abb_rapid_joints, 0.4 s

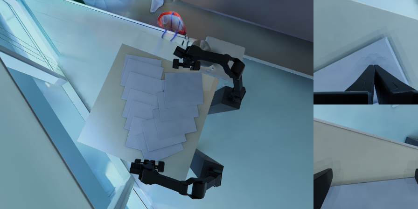R joints -12 124 97 -62 0 65, 405 -361 33, 0 1 -100, -97 -23 0, 86. L joints 9 129 105 -66 0 -95, 430 341 39, 1 -1 -100, 97 23 1, 0. Camera 470 81 1070, 4 -12 -99, -95 -32 0
T_ROB_R: MoveAbsJ [-11.6,124.1,96.5,-62.2,-0.3,65.3], vmax, fine, tool0;
T_ROB_R: g_MoveTo 86.0;
T_ROB_L: MoveAbsJ [8.5,128.6,104.9,-66.1,0.5,-94.8], vmax, fine, tool0;
T_ROB_L: g_MoveTo 0.0;

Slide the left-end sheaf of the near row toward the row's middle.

T_ROB_R: MoveAbsJ [-11.3,124.8,92.8,-56.9,0.0,65.5], vmax, fine, tool0;
T_ROB_L: MoveAbsJ [8.4,129.4,101.2,-61.0,0.3,-94.6], vmax, fine, tool0;
